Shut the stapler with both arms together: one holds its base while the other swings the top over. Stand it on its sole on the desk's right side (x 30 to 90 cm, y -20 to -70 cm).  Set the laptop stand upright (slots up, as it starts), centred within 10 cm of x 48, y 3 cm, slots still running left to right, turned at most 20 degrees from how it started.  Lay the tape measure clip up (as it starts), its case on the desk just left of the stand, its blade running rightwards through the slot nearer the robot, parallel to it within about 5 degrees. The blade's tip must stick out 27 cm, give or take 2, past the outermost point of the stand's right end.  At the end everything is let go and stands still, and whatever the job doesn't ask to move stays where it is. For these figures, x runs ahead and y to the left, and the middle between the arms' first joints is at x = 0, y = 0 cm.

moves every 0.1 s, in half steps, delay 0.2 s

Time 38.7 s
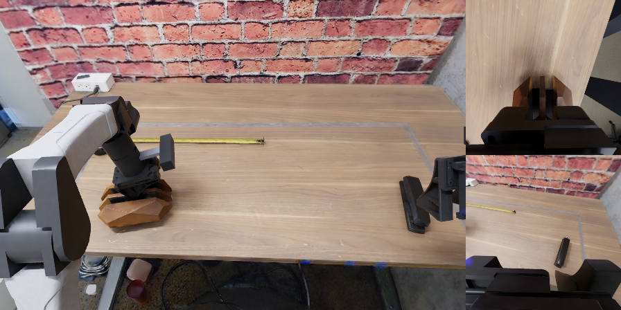C546 R591608324490563577599498514059 L441644351517599497520494402008

L583470513508500500493
L580476513507498499492
L583484510506498500492
L583490507501498501492
L579492506500500500492
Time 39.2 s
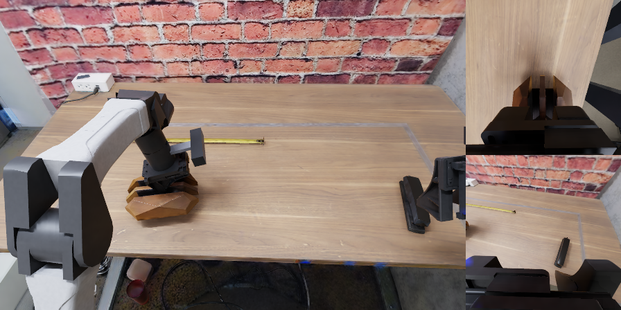C546 R591608324490563577599498514059 L458640354517598501516498401008

L580490507
L580490507501500501492
L580488507
L583490507503500500492
L583490507503500500492
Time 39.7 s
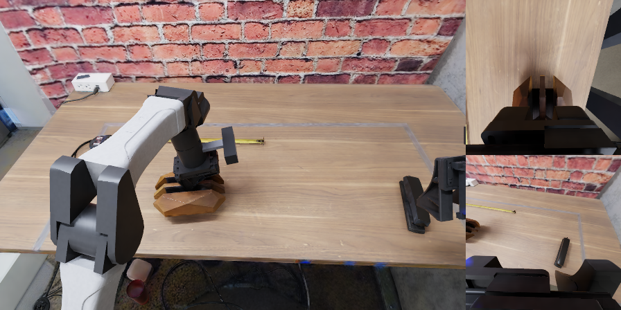C546 R591608324490563577599498514059 L475641356517599499512497401008

L576490506
L563506507503498500492
L546518506
L530522502
L515520505
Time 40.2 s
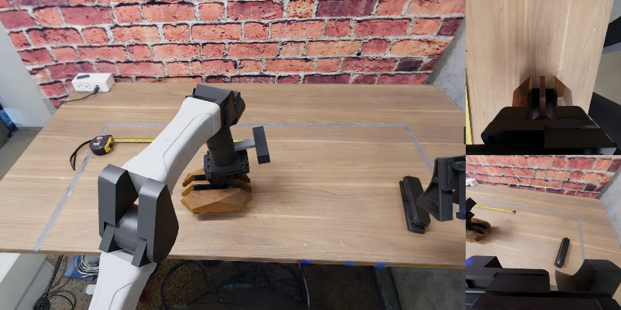C546 R591608324490563577599498514059 L490643357517599499509497400008

L508516503
L503516497
L500514489
L502508493
L502504493
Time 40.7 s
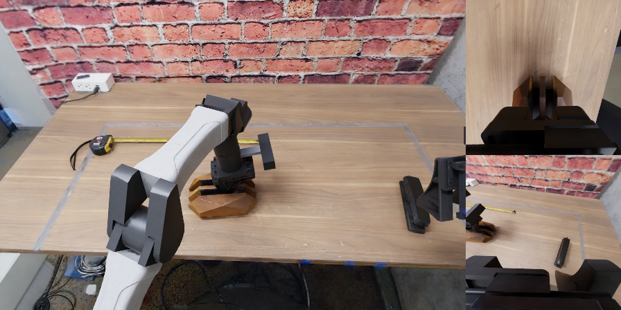C546 R591608324490563577599498514059 L492649359517599499510498401008

L502502493
L503502492
L500502489
L500502489
L500502489
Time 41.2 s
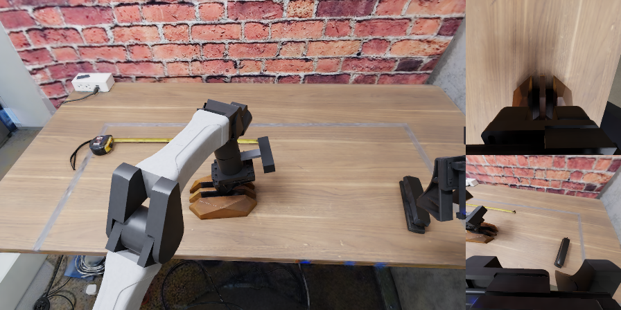C546 R591608324490563577599498514059 L492651359517599501510499401008

L500502489
L502502487
L500502489
L500502489
L502502490
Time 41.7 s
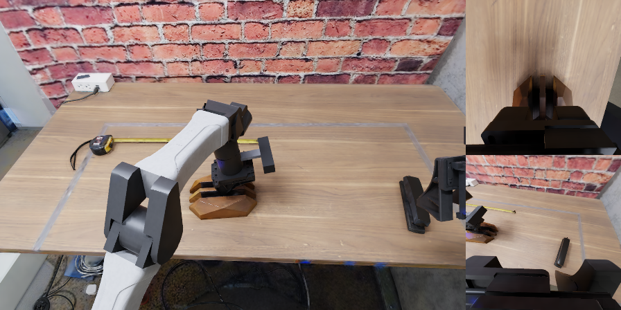C546 R591608324490563577599498514059 L492651359517599502510500401008

L502502490
L502502493
L502502493
L502502496
L502502496
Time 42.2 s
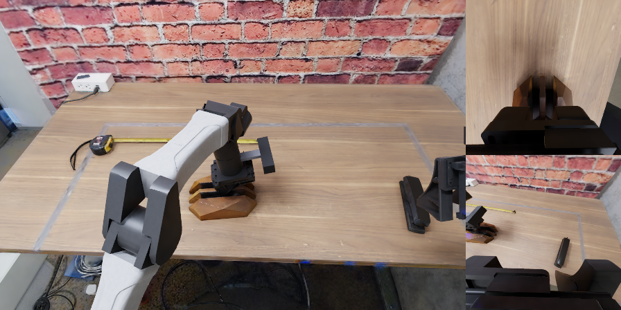C546 R591608324490563577599498514059 L492651359517599501511500401008

L502502496
L503502497
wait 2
L501502499500502500514
L501502499500502500512
L501500499500502500511
L498492507
L494492511
L494494511
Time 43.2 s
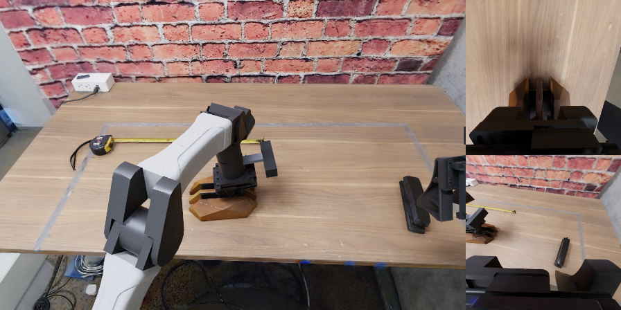C546 R591608324490563577599498514059 L493652357515599499510498401019

L495492510
L497468508507500496500
L501442507513500493500
L501418507517500492500
L501396507520500489500
L475396518522492488500
L451410527519484488500
L432426533515478486500
L422446537515472484500
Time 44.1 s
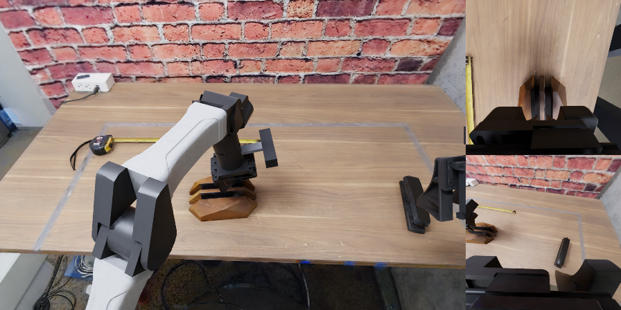C546 R591608324490563577599498514059 L491639359519598508512506401019

L425454537516470482500
L442458526513474482500
L445466523513472482510
L441476528515468481510
L451480518511472482500
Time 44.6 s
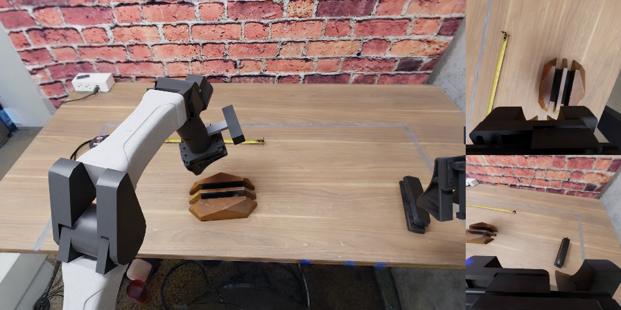C546 R591608324490563577599498514059 L475635367524595521531513406025

L441482519511470482505
L438480525513468479506
L450476519513472482500
L443476521512470481506
L441476525516468479506
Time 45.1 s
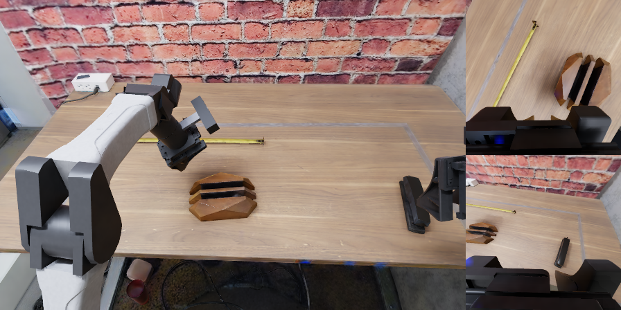C546 R591608324490563577599498514059 L461636374526591533551516415036

L453476520513472482500
L444478516512470481505
L440478523513466479505
L450476519513472482500
L443478521512470481507
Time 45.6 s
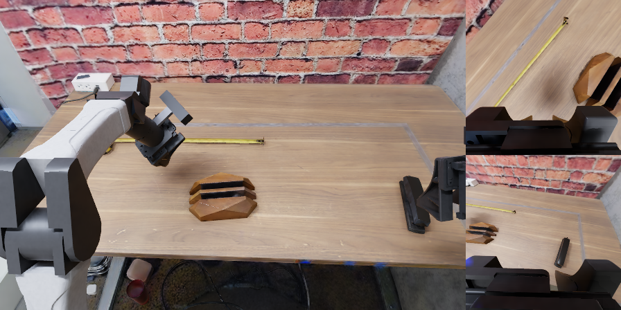C546 R591608324490563577599498514059 L449637381527585546567518428047

L440480526515468481507
L451480521513472482500
L444490519511470479505
L440494523512468478505
L450494522509472481500
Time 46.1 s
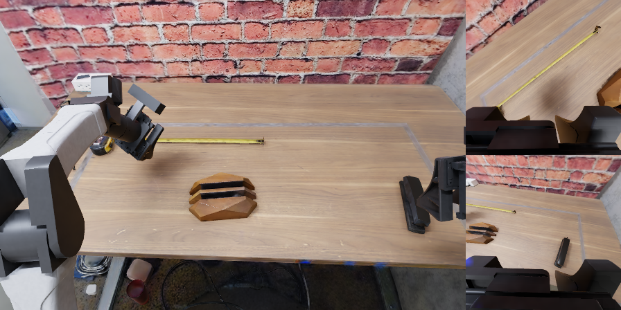C546 R591608324490563577599498514059 L436636387523578558582517445056

L443506518506470480506
L440514526508468479506
L450518525506472480500
L443530523504470477506
L435528530508468476506
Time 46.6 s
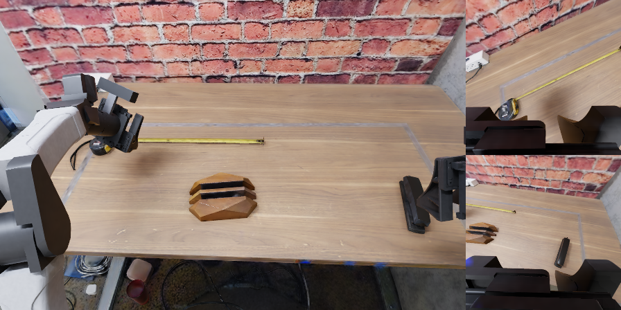C546 R591608324490563577599499514059 L423633393517570570592514464065

L445518529509472481500
L439514532509472481500
L436510537511474482500
L435510542511474482500
L438516533508478485500
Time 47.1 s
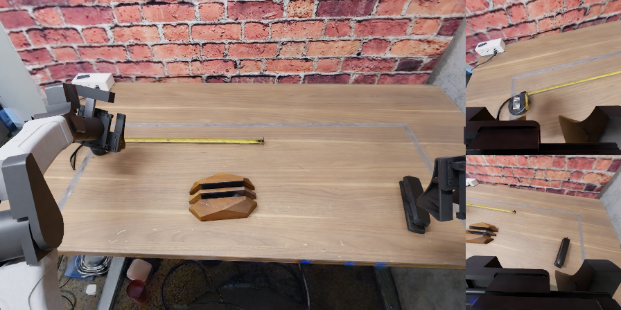C546 R591608324490563577599499514059 L411637398510564576598506482071

L448516529508482488500
L461512525506486489500
L469510523506490492500
L474506522504492493500
L475508518504492493500
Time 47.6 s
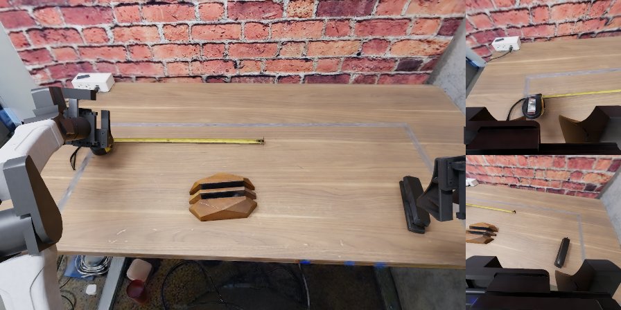C546 R591608324490563577599499514059 L401640403505561579600501493071

L477508516503492494500
L478512512503492494500
L477512513503494494500
L477512510503494494500
L480510511502494496500
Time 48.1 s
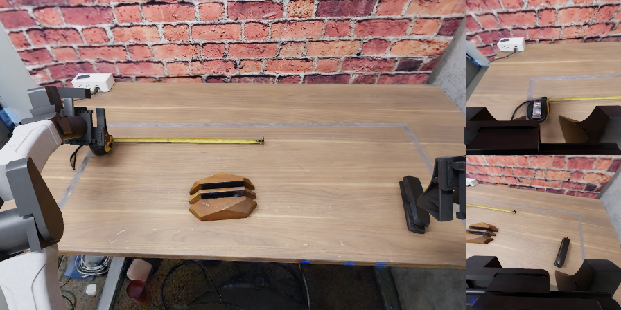C546 R591608324490563577599499514059 L398640405503560580600499497071

L486508508
L491506508
L494506505
L494508505
L494510503
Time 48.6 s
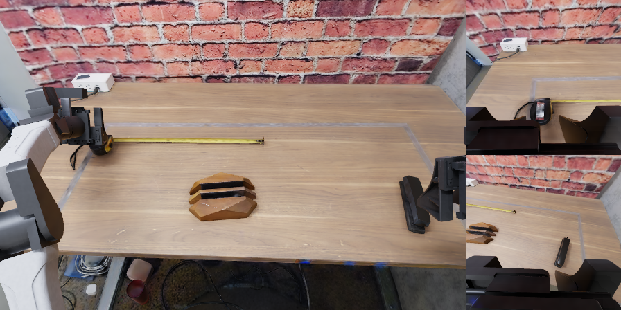C546 R591608324490563577599499514059 L396640406502559581600499498071

L494508500
L496502498
hold
hold
L501496501
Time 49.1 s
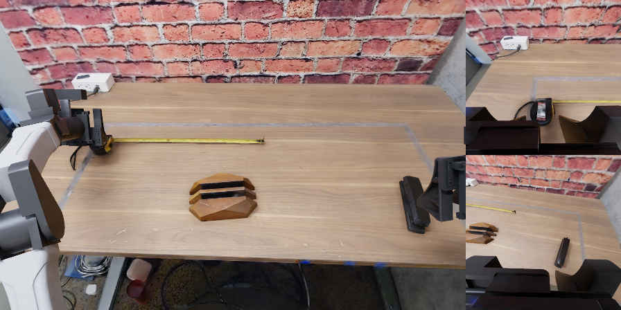C546 R591608324490563577599499514059 L395642406502559580600497500071

L501498501
L501498501
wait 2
L501518510
L501534518500504500500
L502536517
L505542514
L507534516
L505524520
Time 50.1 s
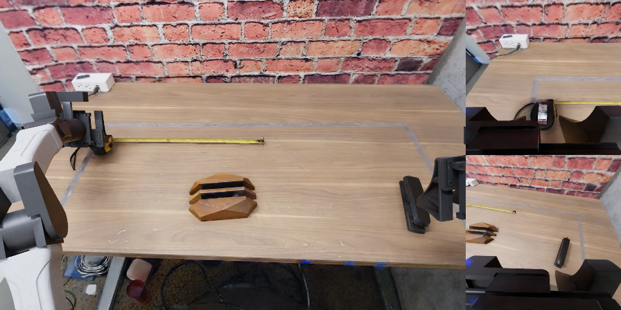C546 R591608324490563577599499514059 L394647408502560580600497500071

L504518519
L504512513
L504512510
L505512512
L504514513
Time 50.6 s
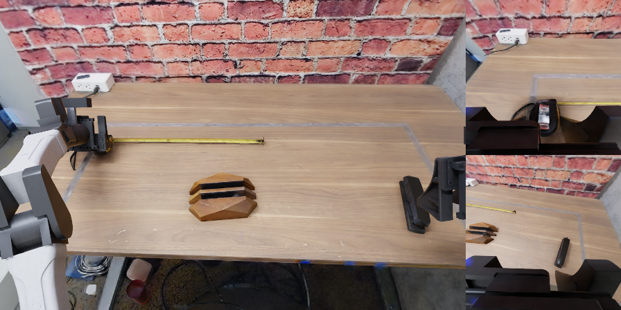C546 R591608324490563577599499514059 L394651410502560580600497500071

L504518513
L505518512500504500500
L505514509
L507510504
L507508502
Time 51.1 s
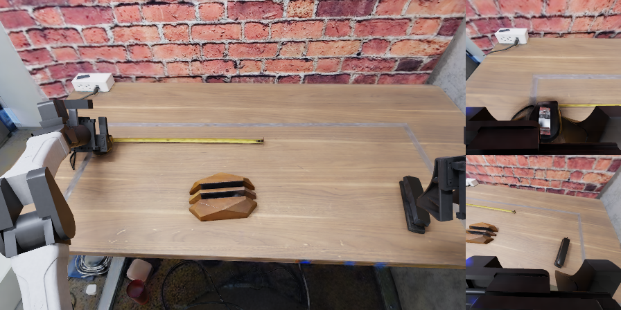C546 R591608324490563577599499514059 L393653412503559580600497499071

L507506502
L507506502
L507506502
L507506502
L507504502
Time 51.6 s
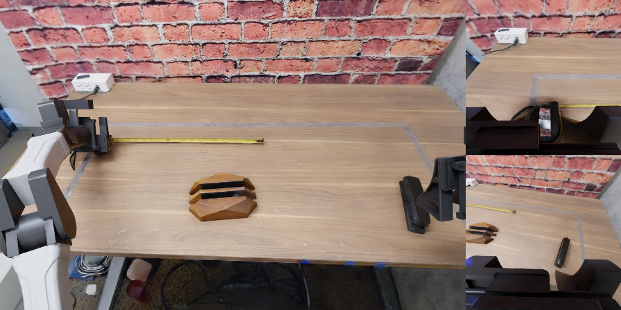C546 R591608324490563577599499514059 L393653412503559580600497499071

L507502502
L506500500
L506498500
L504498502
hold
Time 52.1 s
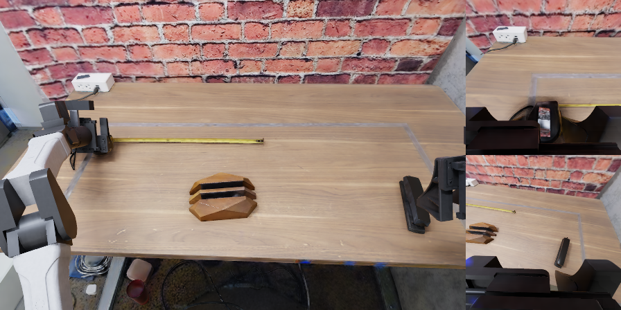C546 R591608324490563577599499514059 L394654412503560580600496498071

hold
hold
hold
L499500499500498500460
L499500499500498500460
L499500499500498500460
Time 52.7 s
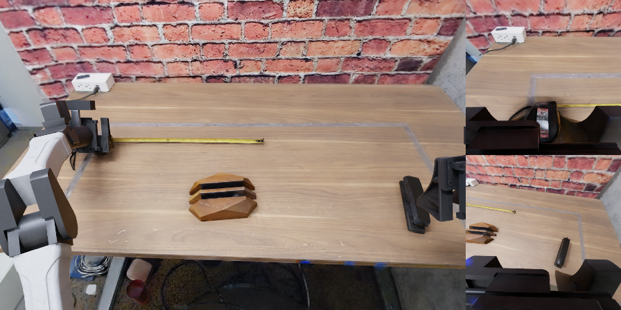C546 R591608324490563577599499514059 L394654412504560580600497498060

L499500499500498500460
L499500499500498500460
L502476496500498497490
L503454492499498493490
L513420482499500493490
L522386474503500494490
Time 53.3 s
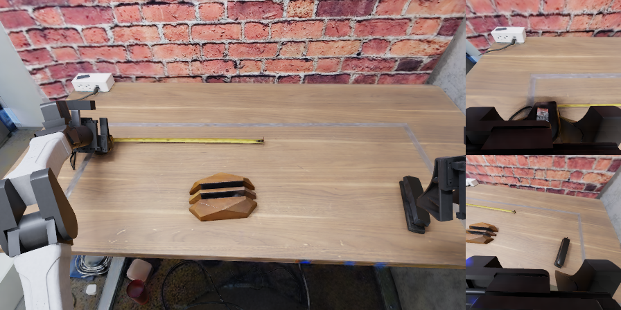C546 R591608324490563577599499514059 L394654411504561579600496498059

L531356471507500496490
L526360484513500499490
L530338488518500502490
L539352475518498499490
L550370457516496499490
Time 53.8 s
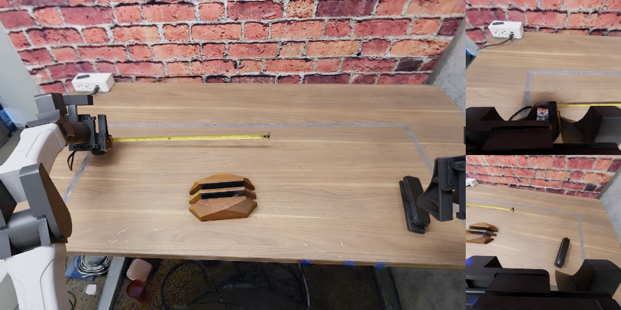C546 R591608324490563577599499514059 L399645405506564576600493498059

L540392463516496499490
L543412458516494499490
L546430449517492498490
L549442441514490498490
L554442441514490498490
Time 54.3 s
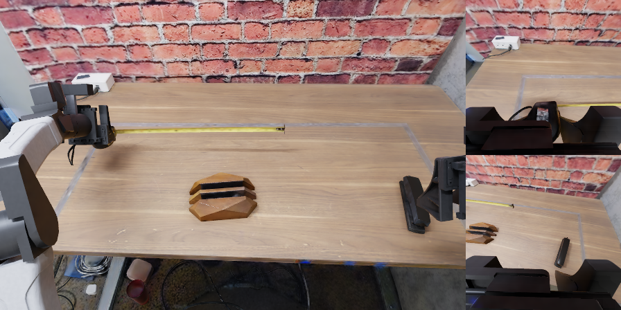C546 R591608324490563577599499514059 L408635396507560579600492497059

L554438441517490498490
L552438444517490498490
L550440442517488498490
L550444442517488495490
L549450441516488496490
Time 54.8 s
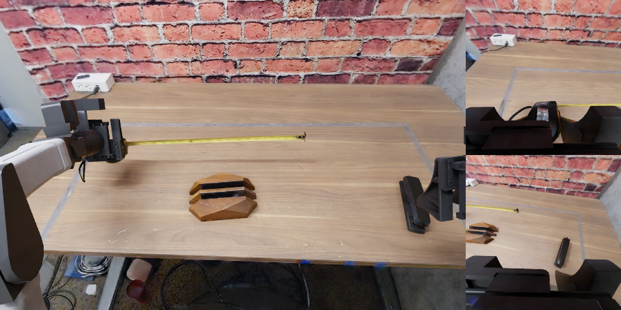C546 R591608324490563577599499514059 L421634384506557582600491499059

L550452442516488496490
L550454442516488496490
L549456444517488495490
L547456442517488495490
L547460442517486495490
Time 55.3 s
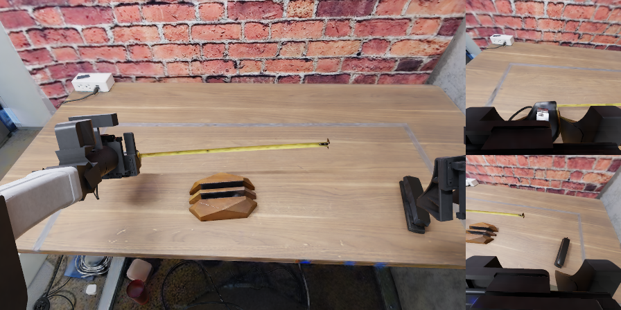C546 R591608324490563577599499514059 L434633370505552585599489501059

L546462444517486495490
L546466444516486493490
L545470442516486493490
L540470449516486493490
L533484459513486496490
